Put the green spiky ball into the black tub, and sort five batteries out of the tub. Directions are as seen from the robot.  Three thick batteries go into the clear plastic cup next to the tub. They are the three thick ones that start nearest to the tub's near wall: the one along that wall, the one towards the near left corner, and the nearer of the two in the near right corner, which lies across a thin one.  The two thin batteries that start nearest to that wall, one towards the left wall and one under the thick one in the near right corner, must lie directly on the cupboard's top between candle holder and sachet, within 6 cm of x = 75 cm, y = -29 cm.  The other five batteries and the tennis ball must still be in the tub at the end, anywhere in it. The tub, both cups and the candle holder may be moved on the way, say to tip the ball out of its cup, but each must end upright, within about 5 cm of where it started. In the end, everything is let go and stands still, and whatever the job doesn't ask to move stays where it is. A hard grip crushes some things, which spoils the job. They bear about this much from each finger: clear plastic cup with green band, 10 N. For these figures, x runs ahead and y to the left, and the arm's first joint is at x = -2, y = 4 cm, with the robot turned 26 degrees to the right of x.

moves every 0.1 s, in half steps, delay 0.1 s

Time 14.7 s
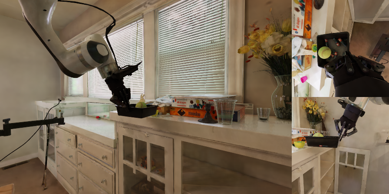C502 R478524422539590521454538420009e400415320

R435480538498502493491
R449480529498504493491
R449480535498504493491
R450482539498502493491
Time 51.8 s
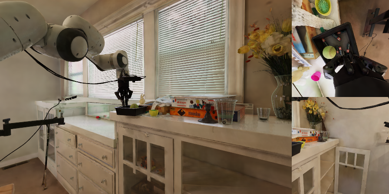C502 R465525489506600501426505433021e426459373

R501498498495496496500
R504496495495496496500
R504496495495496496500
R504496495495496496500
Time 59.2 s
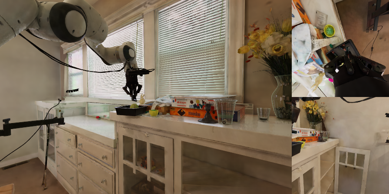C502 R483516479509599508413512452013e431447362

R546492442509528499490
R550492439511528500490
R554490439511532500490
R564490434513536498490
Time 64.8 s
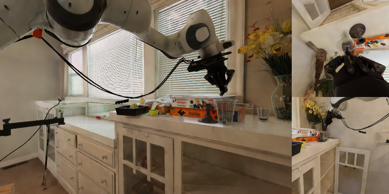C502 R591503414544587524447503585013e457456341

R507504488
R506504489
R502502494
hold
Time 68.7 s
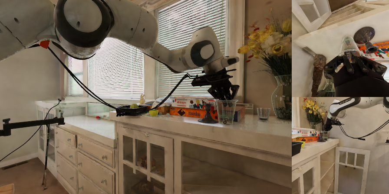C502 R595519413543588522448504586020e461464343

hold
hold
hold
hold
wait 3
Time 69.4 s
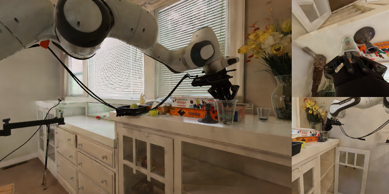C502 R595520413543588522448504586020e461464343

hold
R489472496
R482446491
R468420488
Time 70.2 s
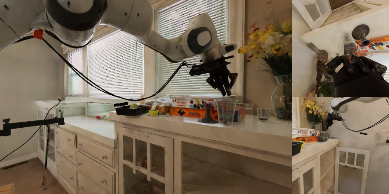C502 R592506412545587523448504585020e457455341

R391508548493486514500
R391516550493486514500
R415514535494490511500
R416510532494490511500
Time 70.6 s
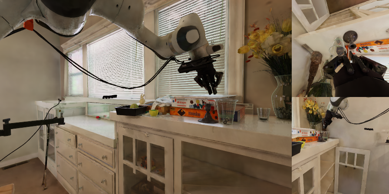C502 R577506420538589523442504582020e450447341

R416508533494490511500
R407508541494490511500
R422506534495492509500
R419504535495492509500
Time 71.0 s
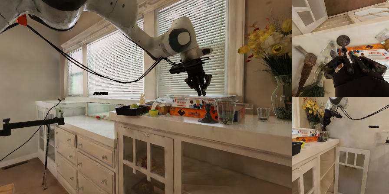C502 R568508425535591523438503579020e447444342

R417504536496492511500
R410506542496492511500
R426504533497494509500
R423504536495494509500
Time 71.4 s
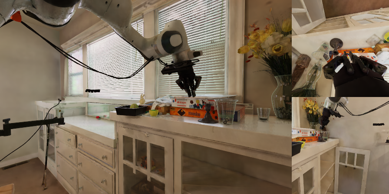C502 R557509432530592524434502575020e443440343

R419506537494494511500
R410506542494492511500
R426504533497496509500
R424502534495496509500
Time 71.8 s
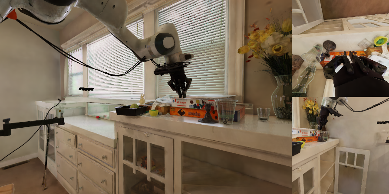C502 R547511438526594524429501571020e440438344

R421504535494496511500
R412504543494494511500
R428502536495496509500
R428502536495496509500
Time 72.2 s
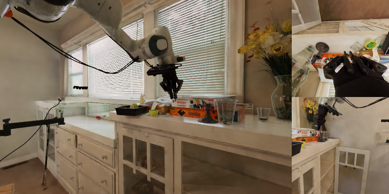C502 R536512444521595523426500567020e437437345

R423502536495496509500
R415504542494494511500
R430502534495496509500
R428502536495496509500
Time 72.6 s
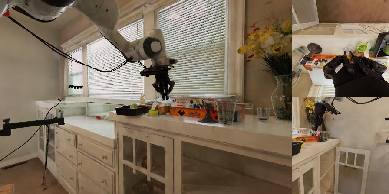C502 R526513451517596523423499564020e435436346

R427502537495496509500
R417504542494494511500
R432500535495498509500
R430500536495496509500
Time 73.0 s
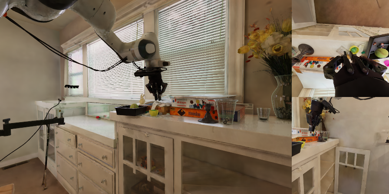C502 R516514456513597522420497560020e433436348

R428502540495496509500
R420504546495494509500
R435502538495498509500
R434504542495496509500
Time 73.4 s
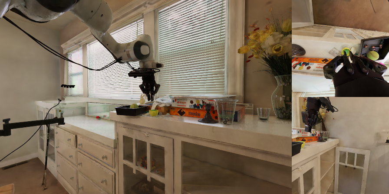C502 R505515462509597521417495556020e431436350

R431506543495496509500
R424508551495494509500
R441506547495498509500
R439506550495496509500
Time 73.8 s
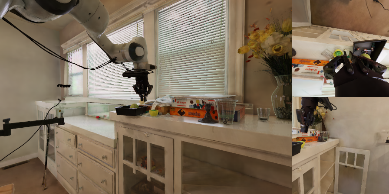C502 R496516466505598519415494553020e429436352

R438508554495496509500
R431508562497494509500
R444506554497498509500
R442506556497496509500
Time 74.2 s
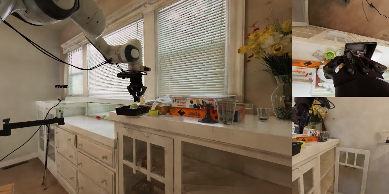C502 R484518473501598518413492548020e428438355

R438506559495496509500
R428508563494494511500
R444506556495498509500
R446510555497498508500
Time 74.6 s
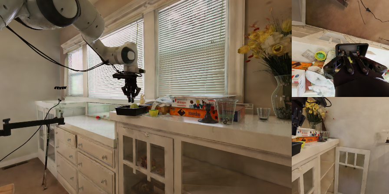C502 R474519479496599516411490544020e427441358

R451510553497498508500
R453512549495498507500
R456510546495500507500
R464508540496502505500
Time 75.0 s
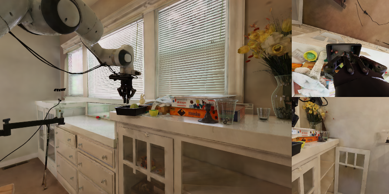C502 R467521484494599514410488541020e426444362

R473508535
R478508530
R482508526
R485508524
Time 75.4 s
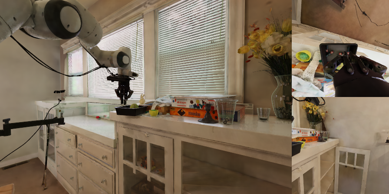C502 R463522486493599514409488541020e425446364

R485508524
R485508524
R483508524
R487504523
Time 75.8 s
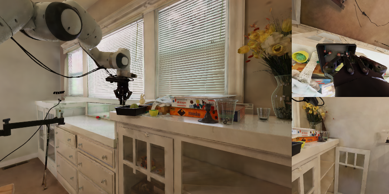C502 R461524488493599513409488541020e425447365

R493502521
R497500520
R498498516
R498498516
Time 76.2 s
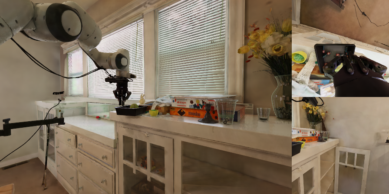C502 R460524488493599513409488541020e425447366

R498498516
R499498515
R500496513
R501494509
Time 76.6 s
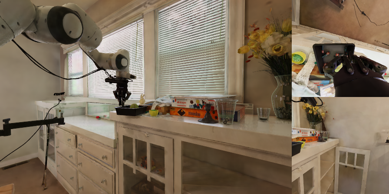C502 R460525490492599513410487542020e425449367

R502494505
R502494501
hold
hold
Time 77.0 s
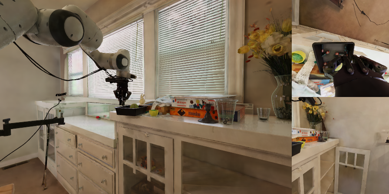C502 R460524490492599513411487543020e425450368

hold
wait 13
R495518496497498503500
R492536493494498504500
R491536495494498504500
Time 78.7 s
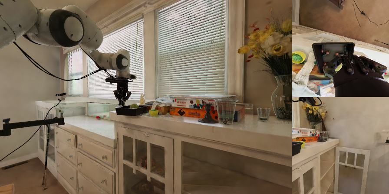C502 R459526490492599512411487543020e425450368

R492544497496498505500
R494544498496498505500
R496540501
R499536504499500504500
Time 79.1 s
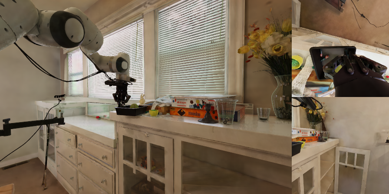C502 R458530488490599509411487543020e425451368

R500530506
R502528507499500504500
R503522510
R503524510
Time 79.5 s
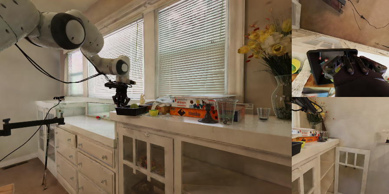C502 R457535487489599507411487543020e426452369

R503524510
R503522510
R503520510
R503516510
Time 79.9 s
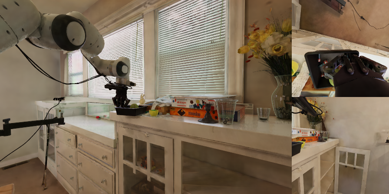C502 R457536486489599506411487543020e426453369

R504512512
R506510513
R506508513
R506508513
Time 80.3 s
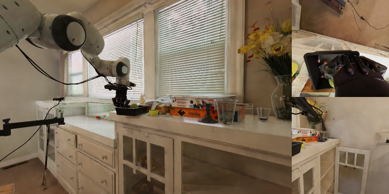C502 R457537486489599506411487543020e426453369

R504508512
R504506508
R504504506
R502500505
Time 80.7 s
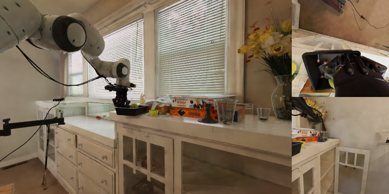C502 R457539487489599507411487543020e426453370

R501496504
R501496504
R499496504
hold
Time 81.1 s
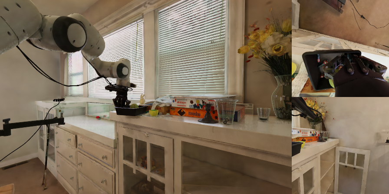C502 R458538488489599508411487543020e426454370

hold
R496500499
R496500499
R496500499
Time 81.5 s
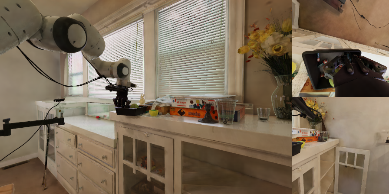C502 R458538488489599508411486543020e427454370

R497500497
R497498497
R497498497
hold
R499498497497500501480
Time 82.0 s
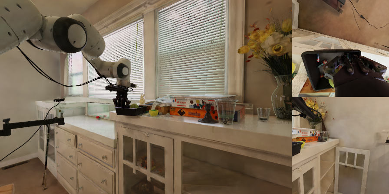C502 R458538488488599508411486543020e427454370

R499500497497500501480
R500500500498500499483
R501502503500500500487
R501502503500500500487
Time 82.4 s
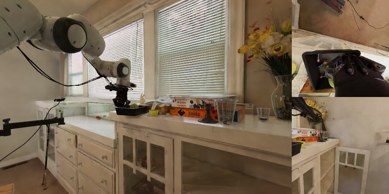C502 R457538488488599507411486543013e427454370

R502502501500500500487
hold
hold
hold
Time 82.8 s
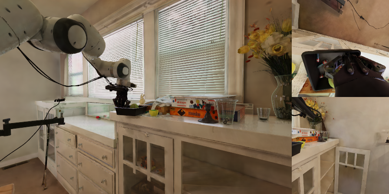C502 R457538488488599507411486543013e427455370

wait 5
R505472498
R510446495
R520410490
R529384485501496498490
R546390472500488494490
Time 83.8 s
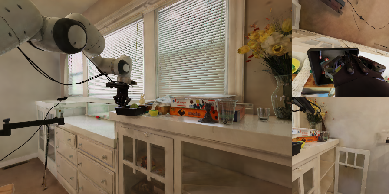C502 R459530487488599506411486542013e427454370

R561406460502480490490
R558440463500482489490
R568464454499476485490
R576478449498470482490
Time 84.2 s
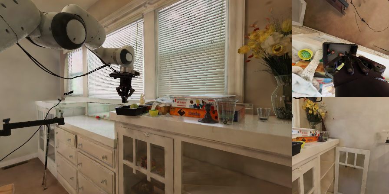C502 R467518484490599507407488534013e428452368

R574484448497470480490
R579482441497468480490
R583480436497466478490
R575480440497468478490
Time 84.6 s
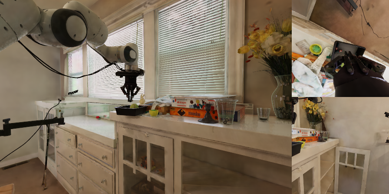C502 R476517479495600505402494520013e429450366

R577478439498466476490
R580478437498464476490
R574480442498466476490
R577480440497466478490
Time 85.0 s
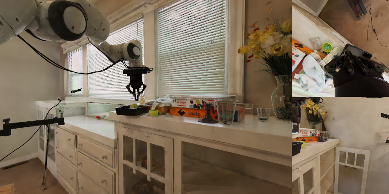C502 R488515472502600504400502503013e431447362

R579480439496464475490
R573482444495466477490
R575480440495466477490
R577480439494464476490
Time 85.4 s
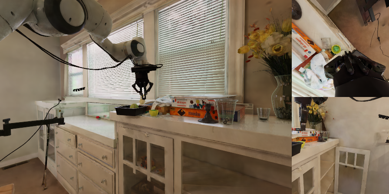C502 R501513465510599504402511484013e433444358

R572480443495466477490
R574478442493466478490
R577478440491464478490
R571478445491466478490
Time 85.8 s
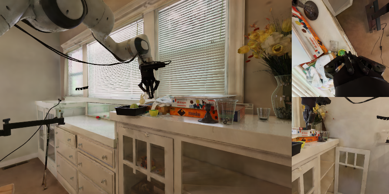C502 R511511459517599503406517469013e434443355

R573478445491466478490
R575478444491464478490
R570480449491466478490
R573478445489466477490
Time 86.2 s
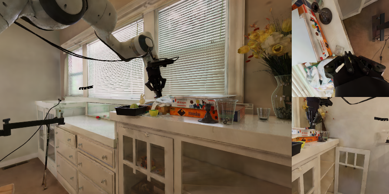C502 R523509451525597502415522452013e436442352

R573478444489464477490
R568478448488468479490
R570478447487466478490
R573476445487466478490
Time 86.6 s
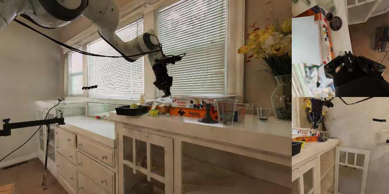C502 R535507444532595500426525438013e438441350

R567478450486466480490
R570476449486466480490
R574476448484466479490
R568476452484468479490
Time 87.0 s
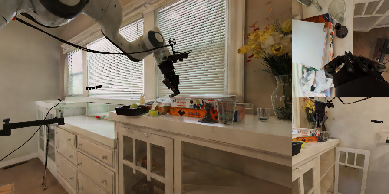C502 R546505437539592499439525425013e440441347

R573478452483468481490
R575478452481466481490
R570478459483468481490
R576478459481468481490
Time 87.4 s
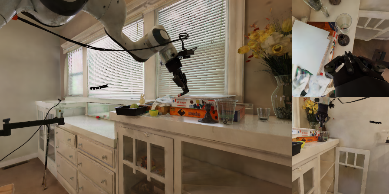C502 R556503429545589497453521414013e442441345

R582478461481466481490
R578480466483468481490
R584482467483468481490
R589482466481468481490
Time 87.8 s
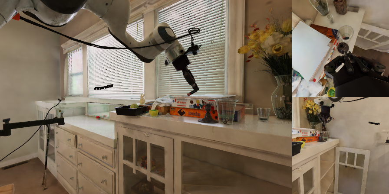C502 R566501422551586495467514407013e445442343

R586482469483470481490
R588488474485474482490
R585492482488478485490
R581496489490480486490
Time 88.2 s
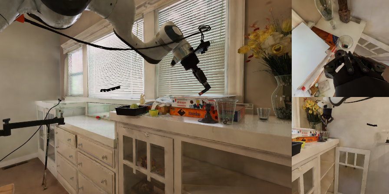C502 R576499416556583494479508403013e448445342

R574498495494484487490
R559496500496486488490
R552496504500490489490
R547496506501492492490
